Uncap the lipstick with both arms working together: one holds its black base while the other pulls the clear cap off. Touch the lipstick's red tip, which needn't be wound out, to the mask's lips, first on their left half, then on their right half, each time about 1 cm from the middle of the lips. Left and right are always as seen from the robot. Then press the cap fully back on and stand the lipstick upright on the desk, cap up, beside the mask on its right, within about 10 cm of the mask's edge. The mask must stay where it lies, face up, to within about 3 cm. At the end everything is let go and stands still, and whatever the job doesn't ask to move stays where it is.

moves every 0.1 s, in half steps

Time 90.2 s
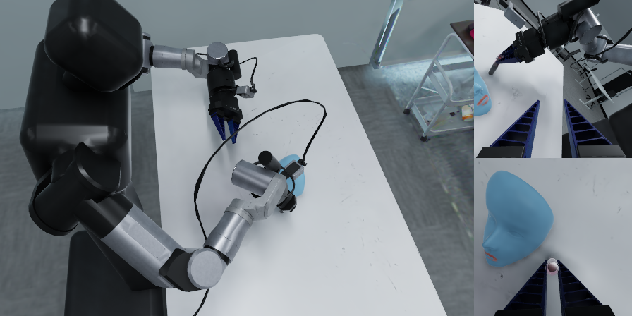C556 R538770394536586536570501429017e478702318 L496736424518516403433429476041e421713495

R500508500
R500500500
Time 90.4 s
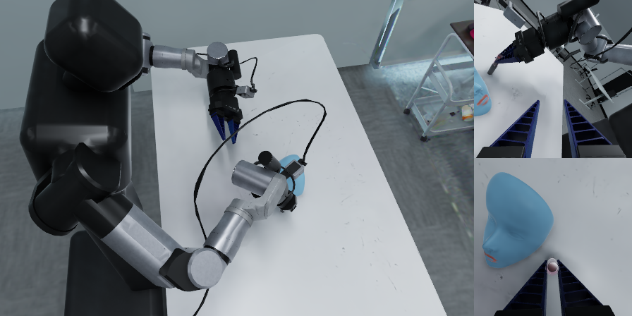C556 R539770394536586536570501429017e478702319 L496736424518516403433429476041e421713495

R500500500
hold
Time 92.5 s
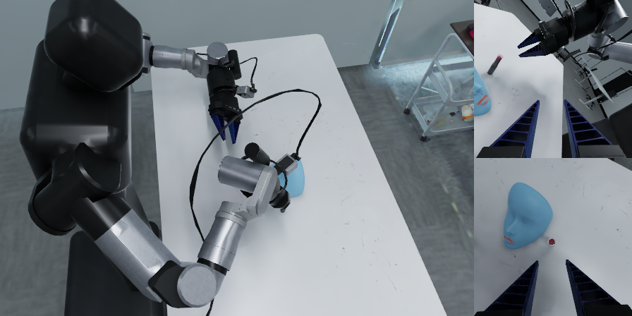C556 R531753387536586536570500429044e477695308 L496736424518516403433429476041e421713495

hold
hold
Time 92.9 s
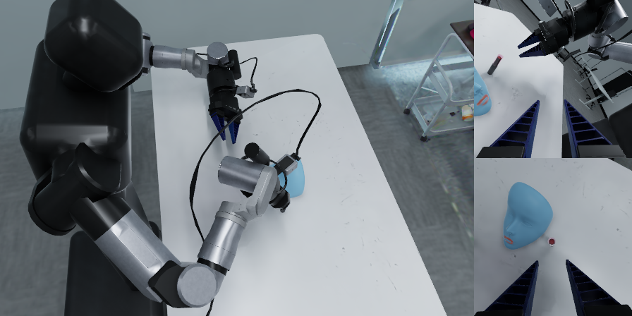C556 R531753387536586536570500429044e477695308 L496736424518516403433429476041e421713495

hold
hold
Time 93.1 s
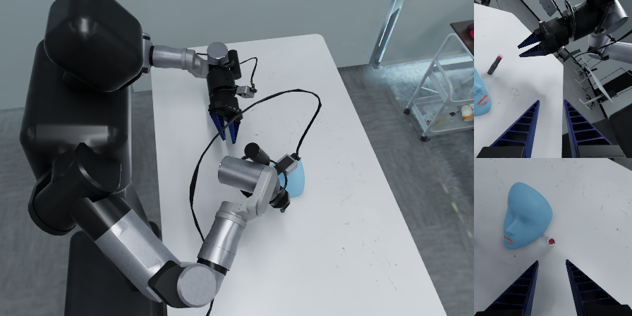C556 R531753387536586536570500429044e477695308 L496736424518516403433429476041e421713495

hold
hold
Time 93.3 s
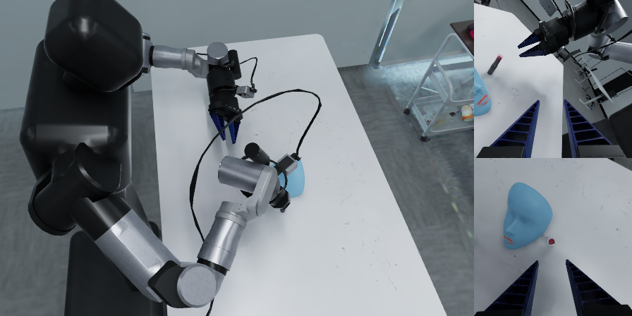C556 R531753387536586536570500429044e477695308 L496736424518516403433429476041e421713495

hold
hold
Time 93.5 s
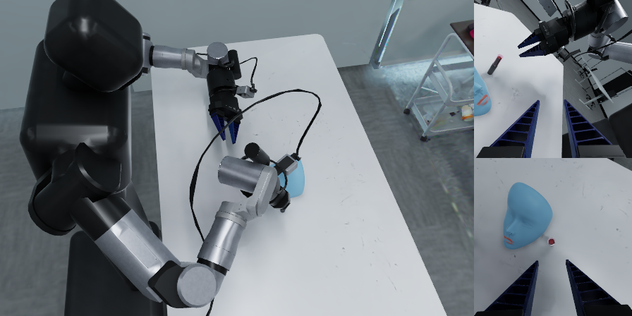C556 R531753387536586536570500429044e477695308 L496736424518516403433429476041e421713495

done
